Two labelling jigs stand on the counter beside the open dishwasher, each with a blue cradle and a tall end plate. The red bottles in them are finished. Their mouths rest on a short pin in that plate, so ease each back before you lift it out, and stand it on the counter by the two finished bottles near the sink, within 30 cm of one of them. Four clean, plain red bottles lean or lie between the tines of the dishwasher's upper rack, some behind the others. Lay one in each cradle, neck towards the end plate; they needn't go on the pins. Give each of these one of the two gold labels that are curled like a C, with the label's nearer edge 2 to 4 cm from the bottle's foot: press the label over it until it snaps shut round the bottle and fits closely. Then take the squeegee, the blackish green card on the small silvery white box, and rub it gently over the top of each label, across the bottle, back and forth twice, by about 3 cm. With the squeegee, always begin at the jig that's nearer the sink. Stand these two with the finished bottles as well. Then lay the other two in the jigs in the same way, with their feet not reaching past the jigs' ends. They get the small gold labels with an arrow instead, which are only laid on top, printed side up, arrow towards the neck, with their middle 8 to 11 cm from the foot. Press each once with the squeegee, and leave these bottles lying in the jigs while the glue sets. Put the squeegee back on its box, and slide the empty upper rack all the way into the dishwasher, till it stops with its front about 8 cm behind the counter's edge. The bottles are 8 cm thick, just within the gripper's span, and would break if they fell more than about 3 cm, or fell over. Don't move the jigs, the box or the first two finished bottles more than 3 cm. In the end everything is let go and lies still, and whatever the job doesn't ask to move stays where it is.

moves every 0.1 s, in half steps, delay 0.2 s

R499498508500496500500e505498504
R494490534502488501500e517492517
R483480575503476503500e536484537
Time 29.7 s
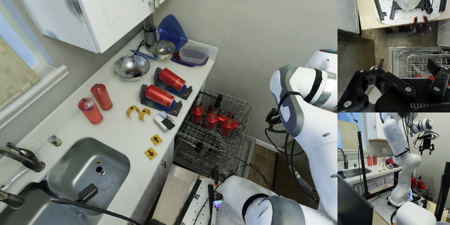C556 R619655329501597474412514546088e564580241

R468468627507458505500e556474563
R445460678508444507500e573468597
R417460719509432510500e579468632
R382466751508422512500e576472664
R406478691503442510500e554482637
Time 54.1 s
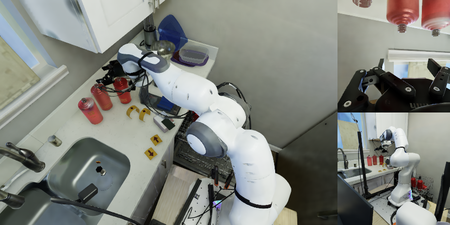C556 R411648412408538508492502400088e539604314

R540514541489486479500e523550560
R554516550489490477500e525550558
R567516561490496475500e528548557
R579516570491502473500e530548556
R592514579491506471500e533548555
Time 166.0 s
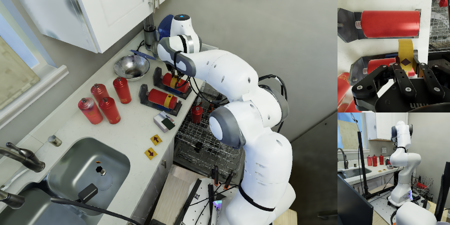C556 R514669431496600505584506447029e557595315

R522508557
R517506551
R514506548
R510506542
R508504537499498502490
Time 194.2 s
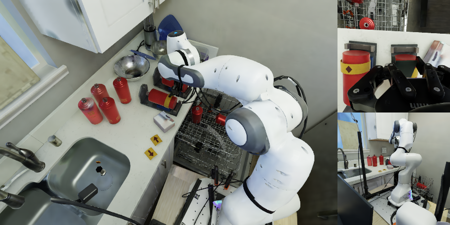C556 R518680409509600496458500409045e565588308

R502528505
R501524509
R497520508506498502490
R496520505506498502490
R494520498506498502490
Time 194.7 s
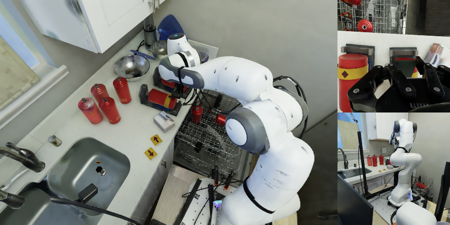C556 R519682408510599494458499409045e565588308

R492522493506498502490
R487522482506498502490
R484522475
R482522468
R482522463
R482522461
R482522461
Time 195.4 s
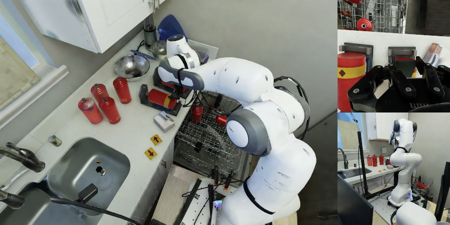C556 R518683406509599495459500409045e565587306

R483522466
R485520471
R489522479
R491522484
R495522492
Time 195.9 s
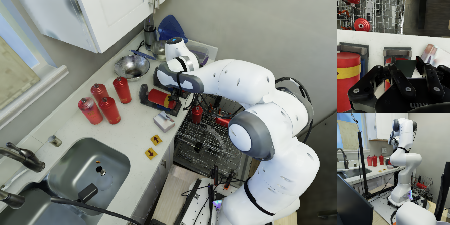C556 R517683403510599496460500408045e565586304

R496522499
R500524506
R505524515
R509524522
R512526530
R514526537
R516526544
R514524548
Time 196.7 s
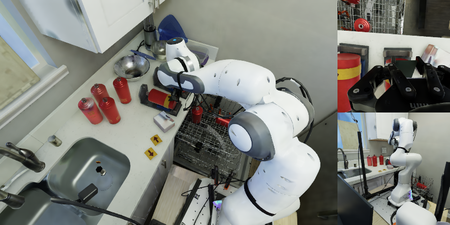C556 R517683403509599496460500408045e565586303

R512522549
R507522543
R503520537
R500520530
R498520523
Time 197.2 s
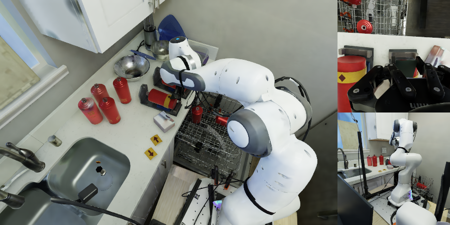C556 R520684406509599495459499409045e565587306

R496520516
R492520510
R489522502
R488522493
R482522485
R479524475
R476524468
R474524461
R476524461
R479520465
R483518472504504501490
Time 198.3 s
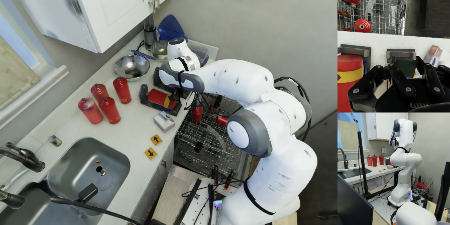C556 R519685405509599495460499408045e565587306

R485516477504504501490
R488516485504504501490
R493518491504504501490
R496518499503504503490
R498518506503504503490
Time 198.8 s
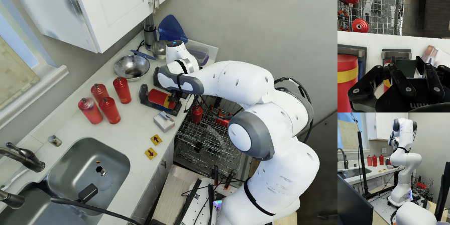C556 R517686402510599495460499408045e565586304

R503520514503504503490
R508520524
R510520531
R510520536
R509520540
R506520541
R506520543
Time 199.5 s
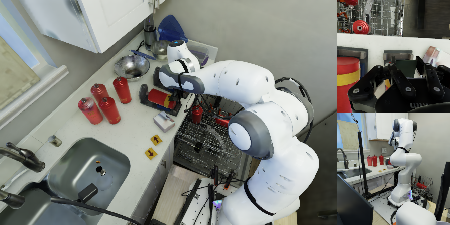C556 R519686402509599494459499409045e565586304

R504520540
R503520537
R500518534
R500518530
R498518527
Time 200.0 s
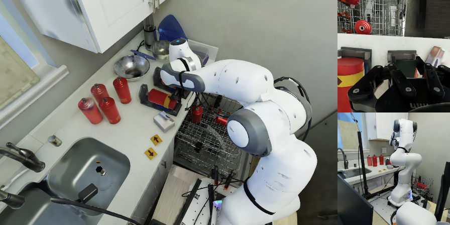C556 R520687405509599494458499409045e565587306

R499518525
R500518523
R500518523
R498518523
R498516518
R497510514
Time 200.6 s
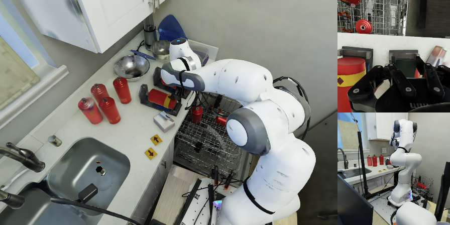C556 R521687407509599495458499409045e565588307

R495504507
R495498502
R496496499
R497496497
R500496496
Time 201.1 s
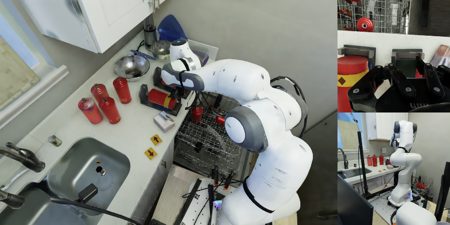C556 R521690410508600496459499409045e565589309

R500496494
R500496494
R502496494
R502496494
R504496495
R504496495
R504482495
R504466495
R504452495
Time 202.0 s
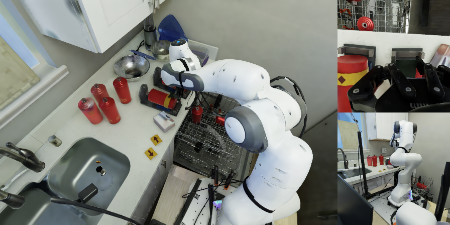C556 R520689410508600496459500409045e565589309

R503440492
R510446519499502491490
R516456544501506485490
R519470563501508481490
R522482579500510477490
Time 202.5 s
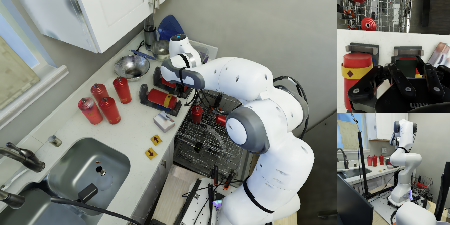C556 R521683412509600498458502409045e565589309

R527490589500512472490
R521496580499510474490
R529496577498510470490
R533494568498510470490
R532492559498510471490
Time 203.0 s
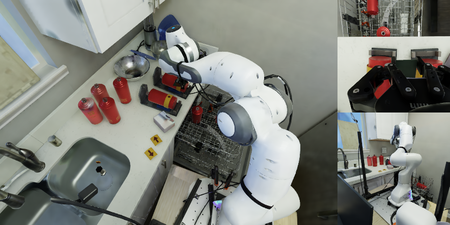C556 R527678424522597499453510412045e562596317

R528492551499510474490
R525494543498508476490
R521496535499506478490
R517496528498506482490
R513496522497504484490
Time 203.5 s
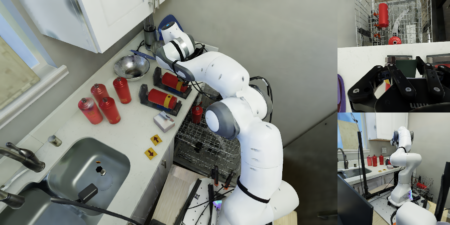C556 R534677433537593498451518415045e557606326

R511496517499504487490
R504502512498502489490
R502508507497502490490
R499514504497500490490
R499512502498500493490
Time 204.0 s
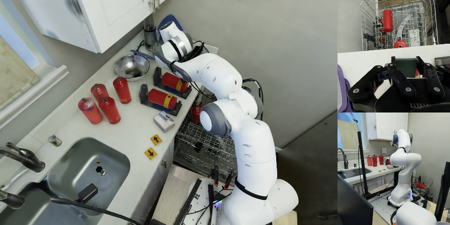C556 R537677437542591497449521416045e554613330

R498508499498500493490
hold
R499498497
R497496497
R497498497
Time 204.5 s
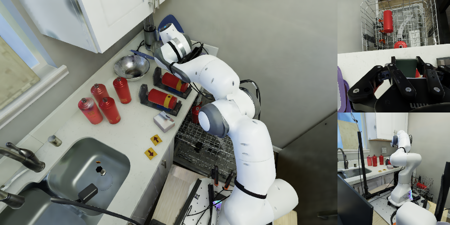C556 R537680438543590497449521416045e554615331

R497498497
hold
hold
hold
hold
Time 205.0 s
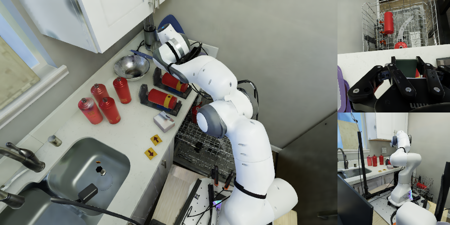C556 R537679438545589497450522416045e552615331

R504508501
R503516503
R503524503
R505530504
R507528505
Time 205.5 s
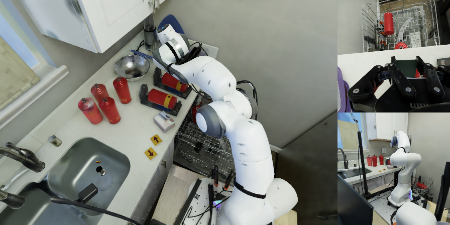C556 R537680438546589496450522417045e552616331

R507526505
R506520507
R504516506
R503516503
R502516501
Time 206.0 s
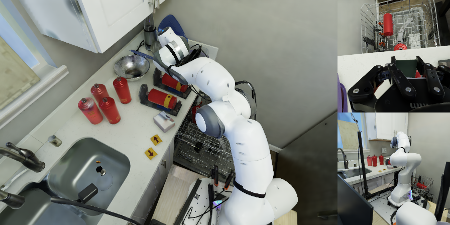C556 R538683438547588495449522416045e552618332

R498518495
R495520490
R490522481
R484524473
R481528465
R477528459
R476528455
R477528453
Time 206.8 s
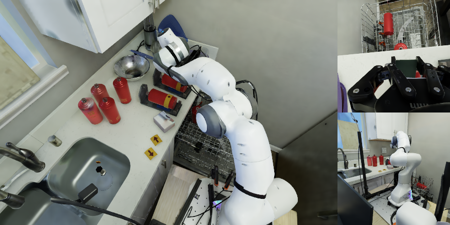C556 R537684437547588496450523417045e552616331

R479524458
R482520463500498506490
R487514472502498507490
R489512477502498507490
R493510485502498507490
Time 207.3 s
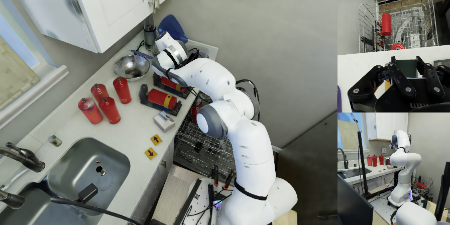C556 R535686433548588496450523416045e552613329

R497508490500500506490
R503508499500500506490
R506506507500500506490
R510504514500500506490
R515502523500500506490
R516502527500498506490
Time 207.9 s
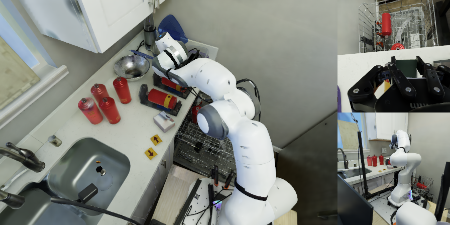C556 R536686433548588496450523416045e552612329

R515502529500498506490
R512502526
R513504524
R508506518
R508506514
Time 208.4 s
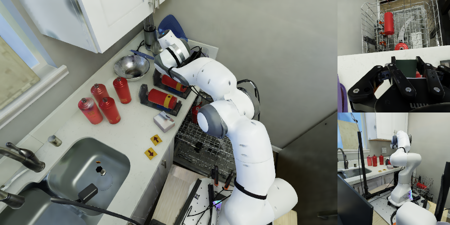C556 R538685437547588497450524417045e553614330

R504508508
R503510503
R499512497
R496514492
R491516484
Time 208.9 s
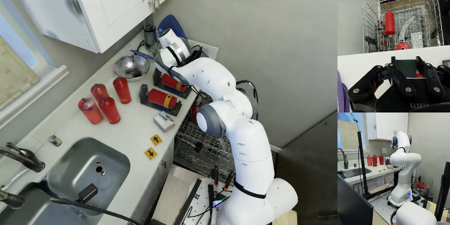C556 R539685439547588497450524417045e552616332

R487518476
R484522468
R479524460
R476524455
R473524452
R475522452
R476520455
R480518461500500506490
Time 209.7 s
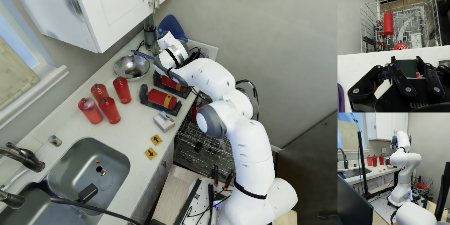C556 R537687436548588496450523416045e552615330

R483514466500500506490
R489512472502500507490
R491512479502500507490
R496510488502498507490
R500508494502500507490
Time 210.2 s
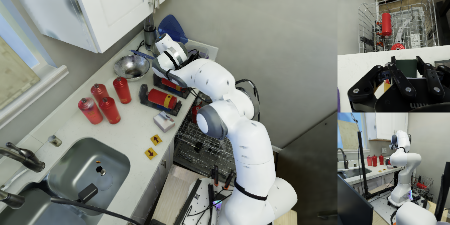C556 R536688433548588496450523416045e552613329

R506506502502500507490
R509504510502500507490
R509504510502498507490
R513504516500498506490
R512504519500498506490
R509504522500498506490
R506504524500498506490
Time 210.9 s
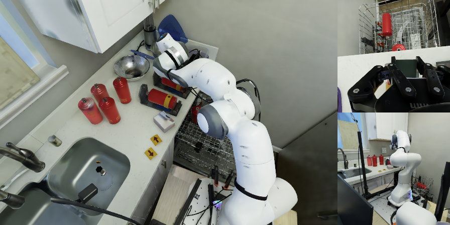C556 R537688434548588496450523417045e552613329

R507504522500496506490
R508506520498498506490
R507508515498498506490
R506508513498498506490
R505508510498498506490
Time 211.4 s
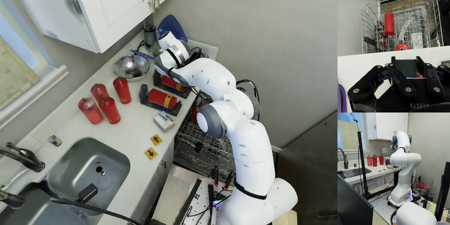C556 R539687437548588497450524417045e552614330

R504510508498498506490
R502510505498498506490
R503510503498498506490
R503510503498498506490
R503510503498498506490
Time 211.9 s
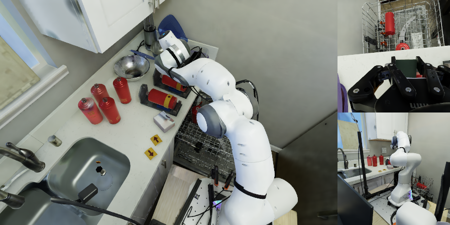C556 R539687438547588497450524417045e553616331

R503510503498498506490
R503508503
R500508504
R499506504
R497504503
R495504502
